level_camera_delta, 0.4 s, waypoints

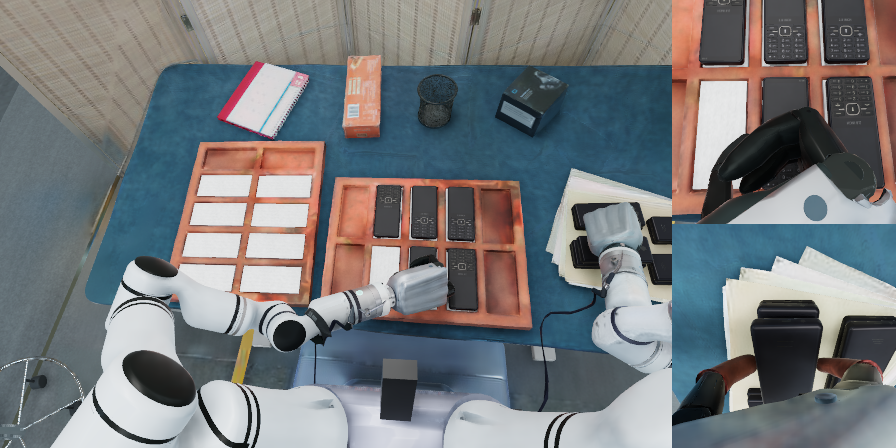R 422 832 325, 24 97 -2, 6 0 100, 55, tips -6 86 129, -14 136 147, -18 83 83, -33 84 73, -48 86 62. L 71 833 283, 5 89 45, 99 0 -12, 66, tips 12 82 131, 27 137 147, 33 80 94, 46 78 77, 62 74 66. Camera 889, -11 89 44, 99 12 0

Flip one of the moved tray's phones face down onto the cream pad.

R500509502500500500478t500500500i500500500 L501506499498499500507t500500500i500499500
